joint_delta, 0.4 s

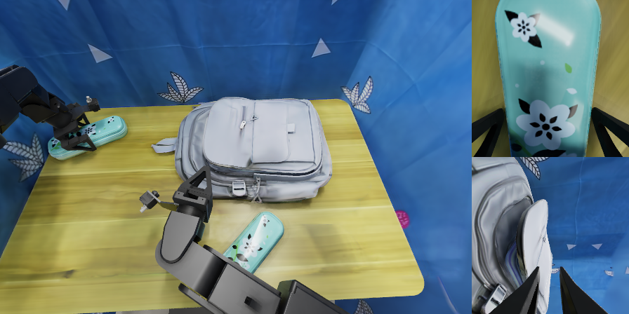R joints 2 -9 61 -88 90 3 74, 418 96 135, 97 -22 -10, 9 -8 99, 21. L joints 62 -36 -81 10 6 -67 8, 602 493 22, 9 -16 -98, -88 -48 0, 99. Torso joints 58. Base. Camera 217 24 558, 50 1 -87, 1 -100 -1

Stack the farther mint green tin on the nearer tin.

R505517469409438525458501 L500500499497494500519446 B500500500
